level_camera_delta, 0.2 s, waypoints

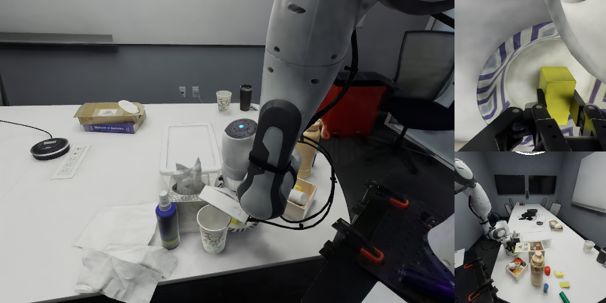R 52 574 527, 4 97 22, -85 -8 51, 30. Camera 605, 2 56 83, 100 -4 0

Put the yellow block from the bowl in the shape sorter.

R506481492500499500470
